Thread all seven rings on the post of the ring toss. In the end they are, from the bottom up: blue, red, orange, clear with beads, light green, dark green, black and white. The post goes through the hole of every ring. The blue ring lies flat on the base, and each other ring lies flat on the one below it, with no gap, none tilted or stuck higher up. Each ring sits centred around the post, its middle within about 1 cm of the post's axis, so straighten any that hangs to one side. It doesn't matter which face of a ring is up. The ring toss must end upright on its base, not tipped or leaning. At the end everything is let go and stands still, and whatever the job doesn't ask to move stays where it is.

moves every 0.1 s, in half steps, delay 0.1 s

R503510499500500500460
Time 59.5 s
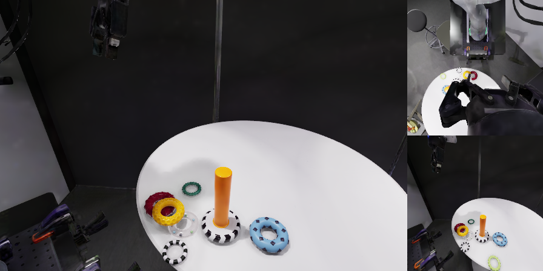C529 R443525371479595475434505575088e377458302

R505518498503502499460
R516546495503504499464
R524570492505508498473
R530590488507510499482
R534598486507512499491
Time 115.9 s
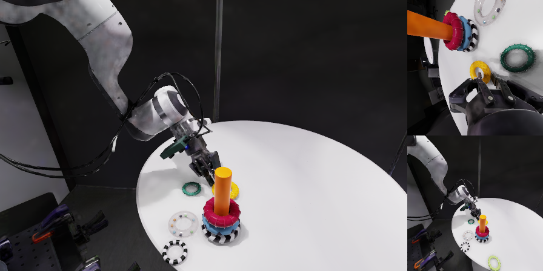C529 R509624387550576457441566547035e415490360

R509512504
R503508504
R499504502
R496504503
R496504503
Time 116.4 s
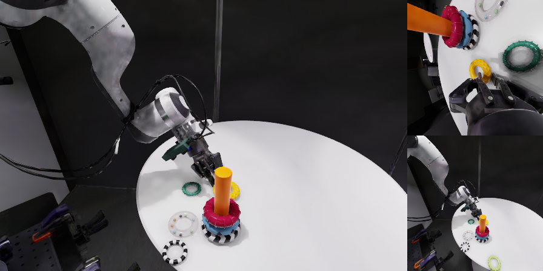C529 R511626388551575459440566546035e416492360

R496504503
R496504500
R496504500
R496504500
R496504500
R496504500
R496504500
R496504500503500499465
R496504500503500499465
R496504498501500498469
R499498497500502500477
R497498496500500500477
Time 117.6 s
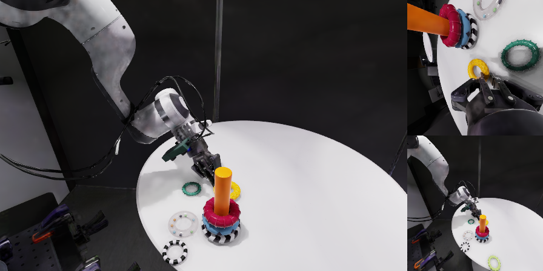C529 R511626388551576459440565547023e417492360

R497498496500500500477
R497492496
R497484496
R496462494
R496438491
R493400487
R487364480
R481334471
R479362471
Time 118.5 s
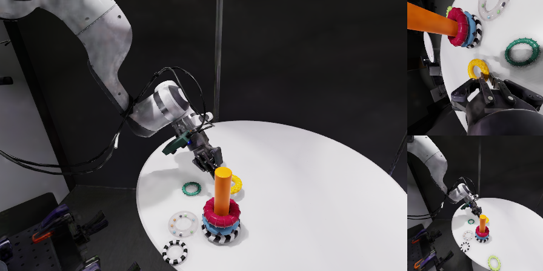C529 R512618389552575460442566548023e415487357

R470356465496498504490
R465354462496498504490
R464342460495498506490
R458336450495498506490
R454336439496498507490
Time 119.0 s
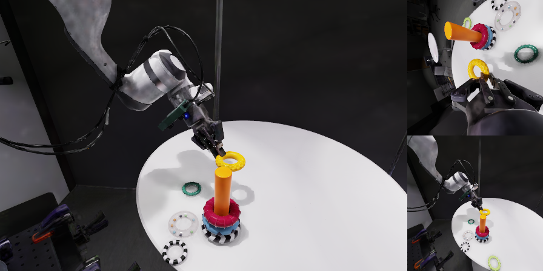C529 R512593386553575460443567548023e409474344

R449362419498498508490
R447388400498496508490
R451430388498496508490
R458464387496496507490
R466484398497496505490
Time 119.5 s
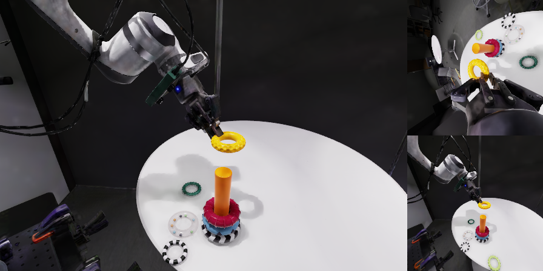C529 R508573373552575459443566549023e401464327

R472492426497496505490
R478498445500494504490
R485502459500494504490
R487504462501494503490
R491504464
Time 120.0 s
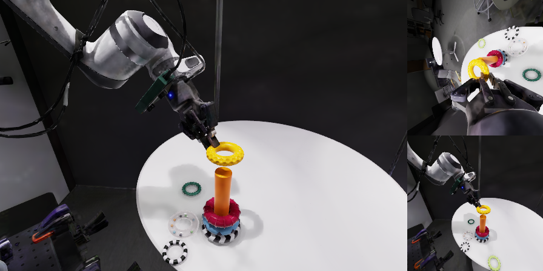C529 R505574361551575458442567547023e398461319

R491500469
R491498473
R492496476
R493496479
R494496477
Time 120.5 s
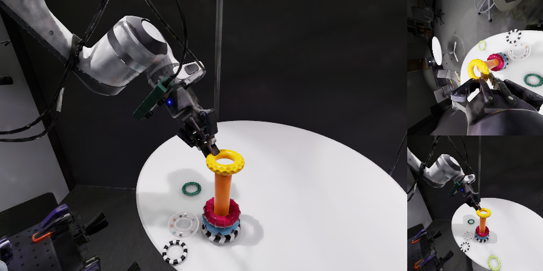C529 R505576357551575458441566546023e398461318

R494494481
R492490485
R492488489
R492486494
R492486494
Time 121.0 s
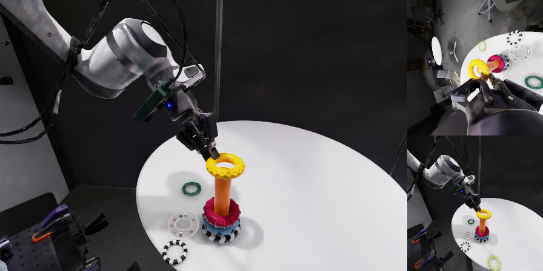C529 R505577355551575458441566546023e398460317

R494488495
R494488495
R494492495
R495496497
hold
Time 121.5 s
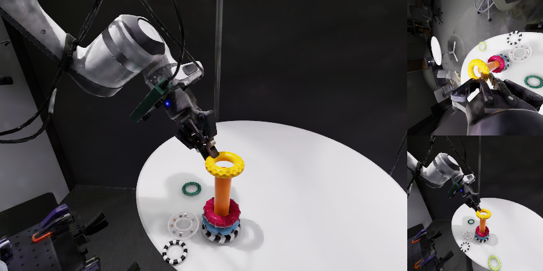C529 R504576354552575459441566547023e397460315

hold
R503502504
R503502504
R504500502
R504500500
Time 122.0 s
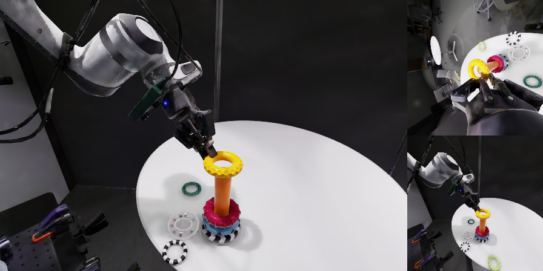C529 R503575354552576460441565547023e397460314

R504500500
R504500500
R504500500
R504500500
R505504503
R505506503
R505514503
R506522505
R508532506
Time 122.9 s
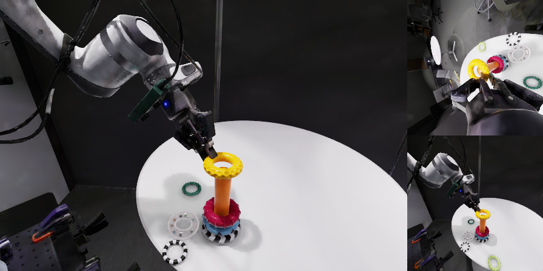C529 R503576354551576459440565546023e397460314

R508540506
R509552504
R511560505
R512576504504504497490
R512588504504506497490
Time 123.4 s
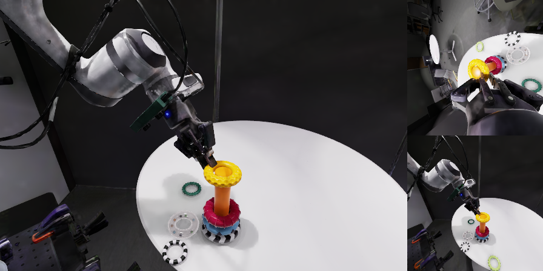C529 R503584355551576459439565545023e400461319

R513580502504506497490
R513574502502506496490
R512564504503504495490
R512556504503504495490
R510548503504504496490
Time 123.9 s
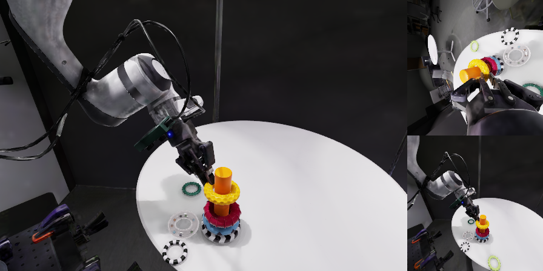C529 R503596355551576459439565545023e405465328

R510540503504504496490
R510530503504504497490
R508524502504504497490
R506524501504504497490
R502524501506504496490
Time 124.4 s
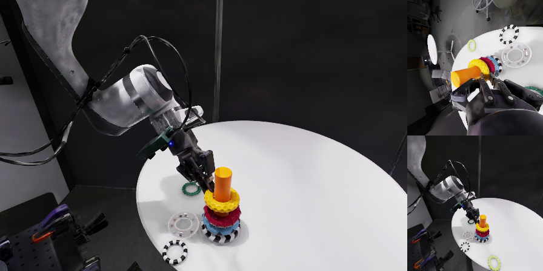C529 R504602355551575459439566544023e407467332

R502524501506504496490
R500522500506506496514
R499518502504506497509
R499514502504504497509
R501510503504504497500
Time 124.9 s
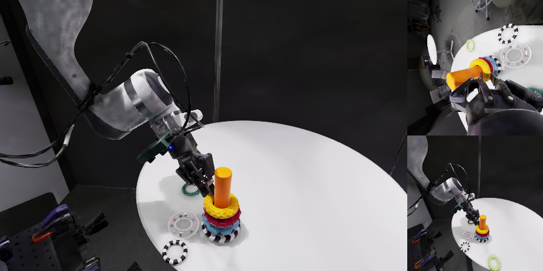C529 R503605355551575459439566544031e408468334

R501508503505504498500
R501508503505504498500
R501508503505504498500
R501508503
R502506501
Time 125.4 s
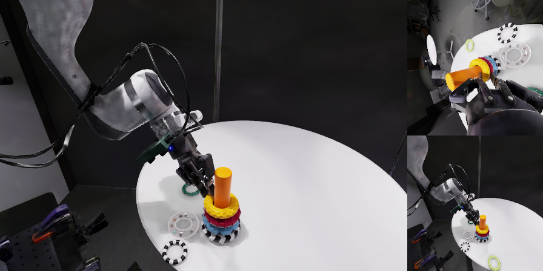C529 R503605355551576459440565546032e409468334

R502504501
hold
hold
hold
hold
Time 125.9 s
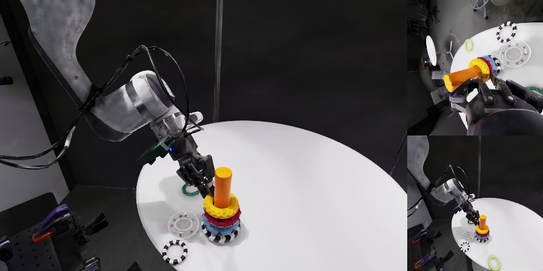C529 R504606355551576460440565547032e409469334

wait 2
R496496503
R493490505
R474488507
R457486510
R429494512498502499500
R406500509
R409500504
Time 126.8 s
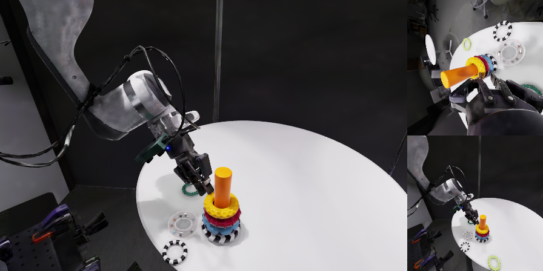C529 R500607358551576461440565547032e408468334

R404510499496502498500
R410516493
R413520490
R428516488
R438514489
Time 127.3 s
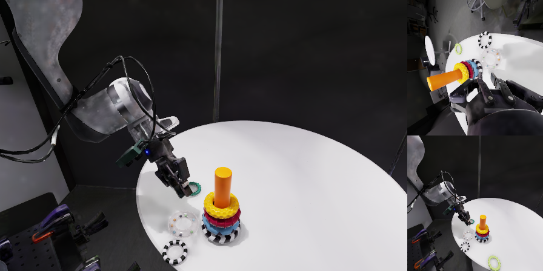C529 R487612361551576460440565547032e405468336

R450510488
R456510489
R462510488496502496500
R466508488496502496500
R470508488495502497500
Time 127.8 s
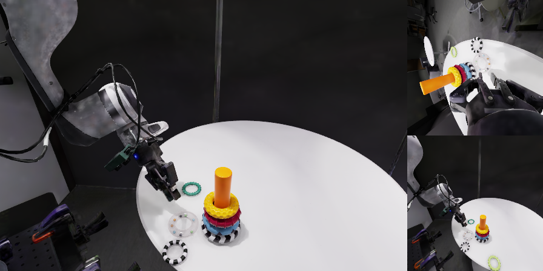C529 R478616361551576461440565547032e404468337

R472508488495500497500
R475506488
R475506488
R479504489
R483500489
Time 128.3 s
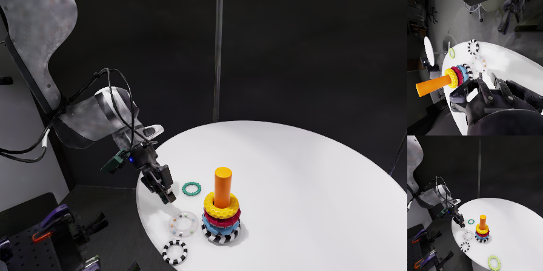C529 R475618361552576460440565547032e404469338

R487496489
R490494488
R490494488
R492494489
R493494492
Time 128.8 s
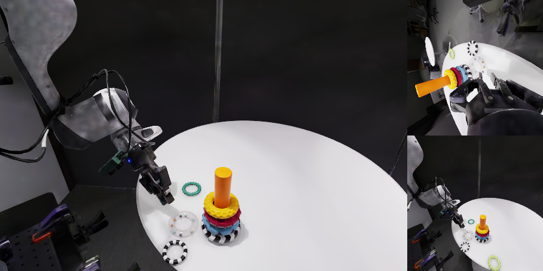C529 R474619361552575459441566546032e404469339

R496494494
R500494496
R501494498
R501494498
R500494500
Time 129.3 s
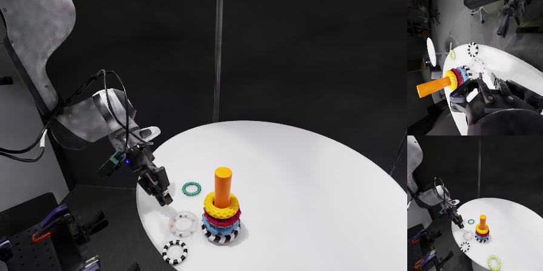C529 R473619360553574458441567546032e403469339

R497496501
hold
hold
hold
hold
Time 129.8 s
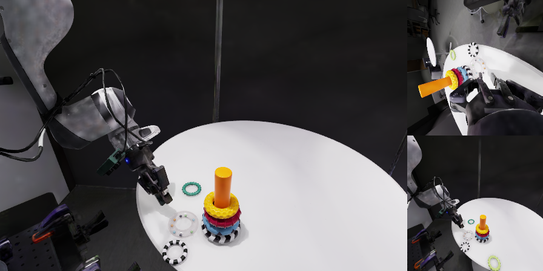C529 R473618360553574459442567546032e403468338

hold
R505506498
R509512496
R517524488
R524534483
R524540483
R523544485
R523542489
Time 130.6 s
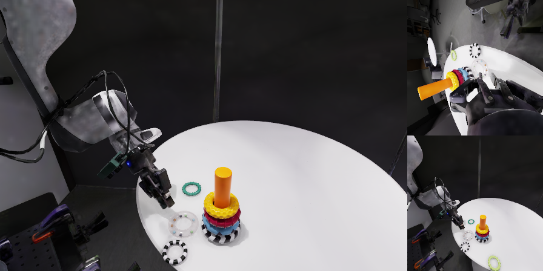C529 R475619357553574458441567545032e404469339

R525540495
R525536499
R523534503
R522532504
R522530504
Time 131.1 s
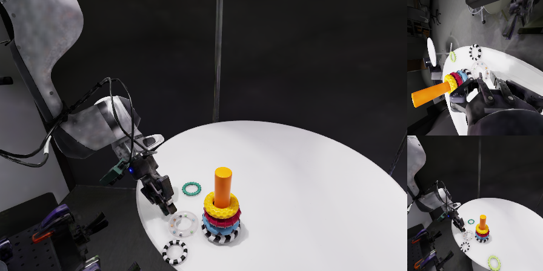C529 R477622354553574458441567545032e406471341

R520528505
R521528504
R520528505
R518526504
R517526506
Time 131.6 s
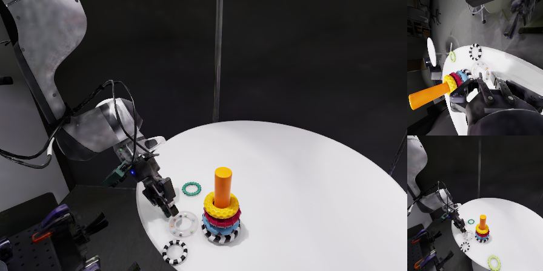C529 R478623354553574458441568545032e407472342

R514524507
R514524507
R513522509
R513520506
R509516504
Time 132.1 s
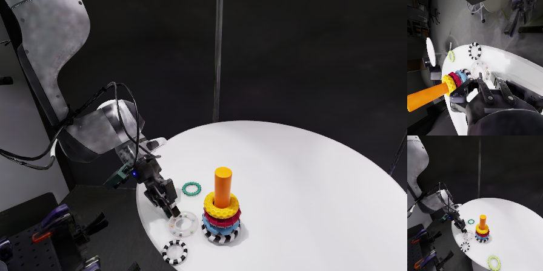C529 R479625354552574459441567546032e408472343

R503510504
R499504502
R496502500
R496502500
R496502500
R496502500
R496502500
R496502500
R496502500
R496502500
R496502500
R496504500
R496506498
R496506498500500500468
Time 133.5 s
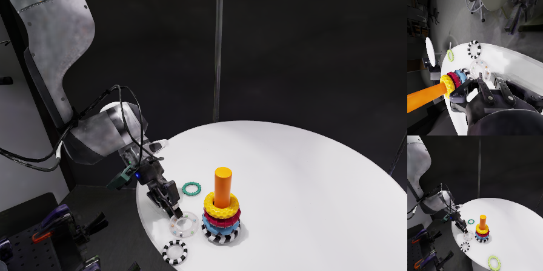C529 R480626354553574459441567546032e409474344

R496506498500502500468
R496504498500502500472
R498502499500500500478
R498494499500500500478
R496488498500500500478
R487466498
R479444496
R465406494500498500490
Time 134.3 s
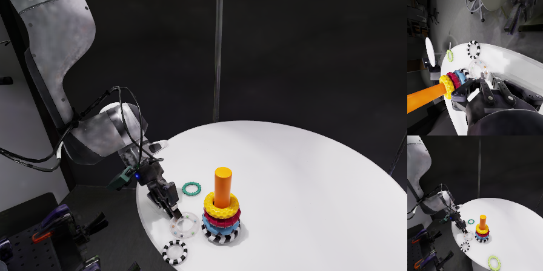C529 R480626355553575459442567546022e408473343

R453370488499496502490
R450338479497494501490
R455362478498496504490
R457356474498494504490
R471352472497494505490
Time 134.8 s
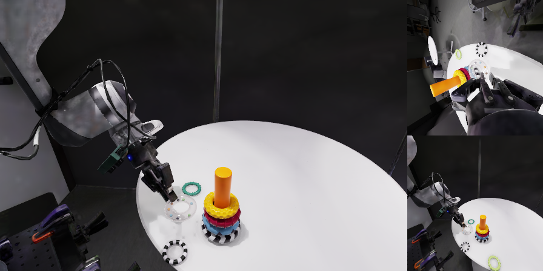C529 R478610356555574460442567546022e401465329

R487338473497494505490
R504326475497494505490
R512324475499494506490
R526350475499492506490
R543376477499490506490
